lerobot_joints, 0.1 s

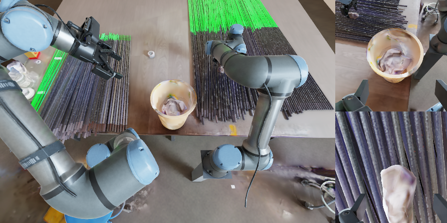R joints -89 -124 -84 -62 90 -162, 689 -423 892, 0 0 -100, 30 95 0, 88. L joints -55 -59 -86 -145 54 121, 265 144 1342, 12 -63 -77, -98 -17 0, 87. Camera -155 -43 1789, 46 2 -89, 1 -100 -2
{"right_j1.pos": -88.7, "right_j2.pos": -123.9, "right_j3.pos": -83.8, "right_j4.pos": -62.4, "right_j5.pos": 90.0, "right_j6.pos": -162.2, "right_grip.pos": 100, "left_j1.pos": -54.7, "left_j2.pos": -58.9, "left_j3.pos": -85.6, "left_j4.pos": -145.0, "left_j5.pos": 54.4, "left_j6.pos": 120.8, "left_grip.pos": 100}

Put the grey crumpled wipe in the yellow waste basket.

{"right_j1.pos": -88.7, "right_j2.pos": -123.9, "right_j3.pos": -83.8, "right_j4.pos": -62.4, "right_j5.pos": 90.0, "right_j6.pos": -162.2, "right_grip.pos": 95, "left_j1.pos": -54.7, "left_j2.pos": -58.9, "left_j3.pos": -85.6, "left_j4.pos": -145.0, "left_j5.pos": 54.4, "left_j6.pos": 120.8, "left_grip.pos": 100}
